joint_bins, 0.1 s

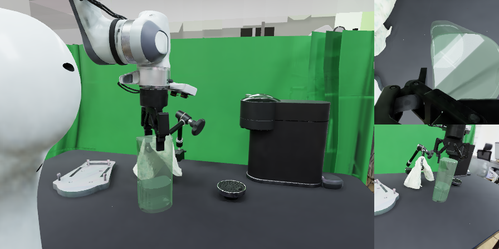R joints -4 0 9 -140 2 139 -134, 472 47 187, -1 2 -100, -68 -74 -1, 83. Camera -127 -261 388, 92 33 -20, 33 -94 0

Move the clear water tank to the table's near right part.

128 128 128 128 128 128 128 254
